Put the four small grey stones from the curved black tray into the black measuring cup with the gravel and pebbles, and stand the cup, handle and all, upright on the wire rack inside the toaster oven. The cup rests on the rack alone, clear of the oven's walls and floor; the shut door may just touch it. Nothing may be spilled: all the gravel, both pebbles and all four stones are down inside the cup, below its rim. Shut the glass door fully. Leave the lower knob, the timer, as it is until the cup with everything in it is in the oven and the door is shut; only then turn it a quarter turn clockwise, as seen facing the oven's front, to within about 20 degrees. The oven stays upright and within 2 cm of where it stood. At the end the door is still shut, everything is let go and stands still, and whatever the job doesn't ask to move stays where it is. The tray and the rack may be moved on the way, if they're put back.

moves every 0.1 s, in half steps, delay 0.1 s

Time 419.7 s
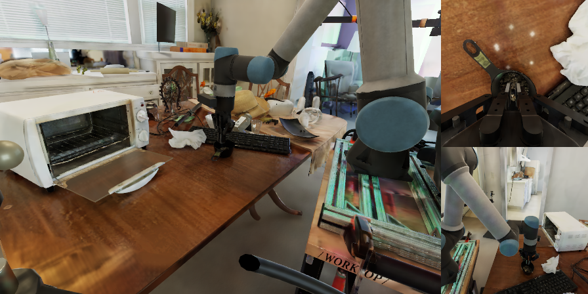C525 R504582439500600500450499586008

R503500503
hold
hold
hold
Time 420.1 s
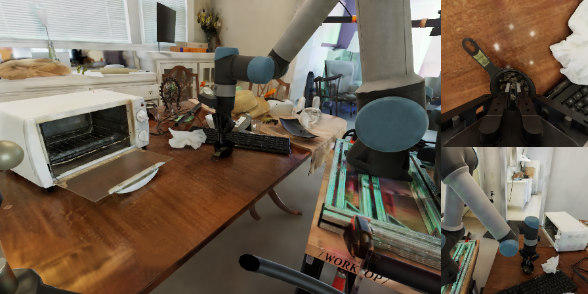C525 R505582440500600500450500586008

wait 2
R499512498
R500536500
R500548500
R500544500
R502532499
R502520499
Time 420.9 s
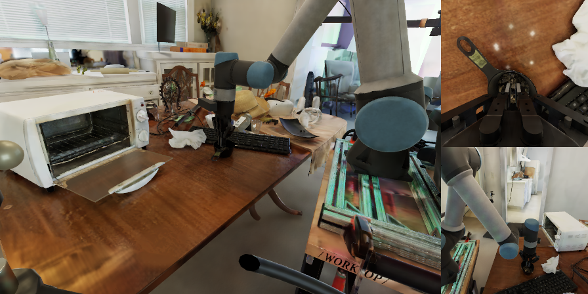C525 R505586440500600500450500586008

R502512499
R502506499
R500504500
hold
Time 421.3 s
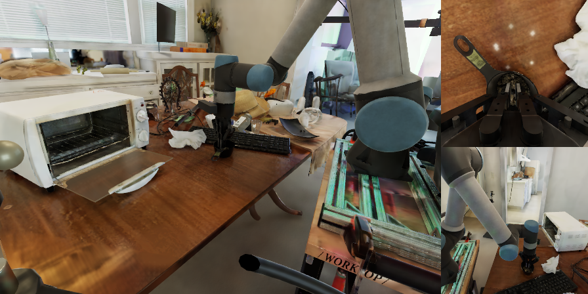C525 R505587440500600500450499586008

hold
hold
hold
hold
R500500500500500500514
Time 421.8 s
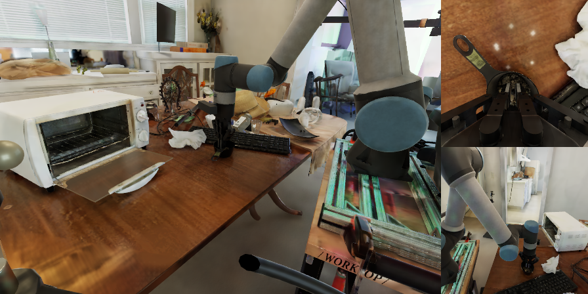C525 R505588440500600500450500586008

R500498500500500500513
R500480500500500500513
R503460501500500500513
R522436514500500500506
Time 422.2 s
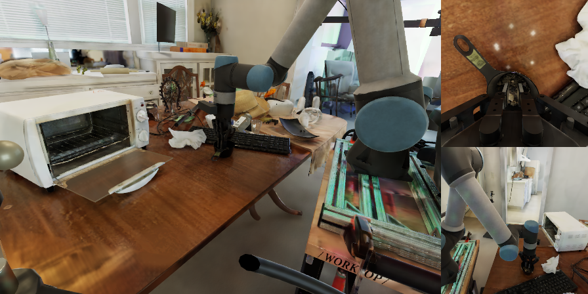C525 R505587440500600500450500586018

R543416526
R553416535
R560424534
R547446527
